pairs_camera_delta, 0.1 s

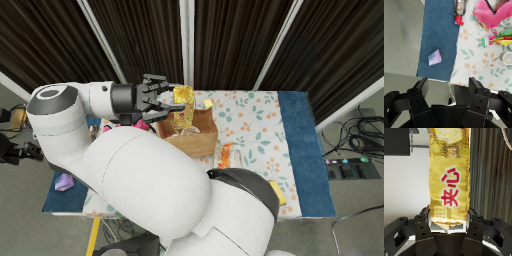R -36 -79 529, 99 -5 9, -8 -91 40, 46. L -483 91 602, 1 40 91, 99 -14 5, 61. Camera 900, -2 -40 -92

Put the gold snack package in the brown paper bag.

R: position x=-23 y=-10 z=+0 rotation rx=+0.0 ry=+1.5 rz=-3.3 grip=-40 | L: rotation rx=+0.0 ry=+0.0 rz=+0.1 grip=-1
